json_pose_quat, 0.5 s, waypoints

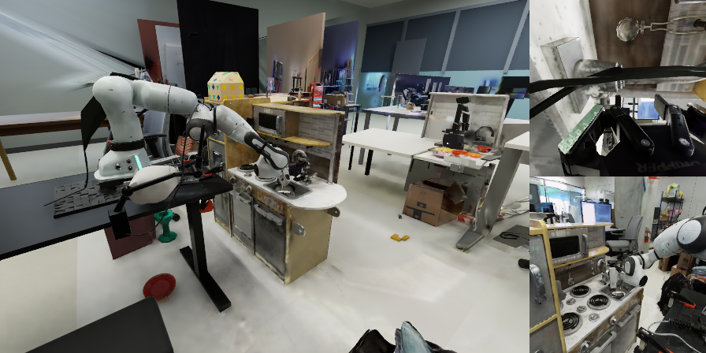R 863 -240 96, 97 -18 -14, 13 -3 99, 55. Camera -111 -1161 590, 53 76 -38, 82 -58 0
{"arm": {"position": [0.863, -0.240, 0.096], "rotation": [0.506, 0.581, 0.481, 0.419], "gripper": 0.055}}

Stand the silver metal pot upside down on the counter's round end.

{"arm": {"position": [0.870, -0.244, 0.114], "rotation": [0.508, 0.579, 0.483, 0.417]}}
